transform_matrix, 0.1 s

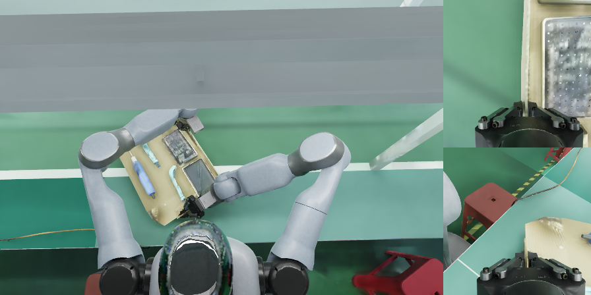R 221 121 77, -21 64 -74, 81 54 24, 6. L 608 108 74, 14 11 -98, -54 84 2, 8. Camera 19 -48 1285, 38 0 -92, -1 -100 -1
right matrix: -0.549 0.809 -0.211 0.221 0.547 0.539 0.641 0.121 0.632 0.236 -0.738 0.077; gripper: 0.006
left matrix: -0.832 -0.536 0.143 0.608 -0.525 0.844 0.111 0.108 -0.180 0.017 -0.984 0.074; gripper: 0.008

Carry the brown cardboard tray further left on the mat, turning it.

right matrix: -0.572 0.785 -0.239 0.220 0.528 0.575 0.625 0.115 0.627 0.231 -0.743 0.075; gripper: 0.000
left matrix: -0.808 -0.573 0.139 0.607 -0.561 0.819 0.118 0.123 -0.181 0.017 -0.983 0.074; gripper: 0.000
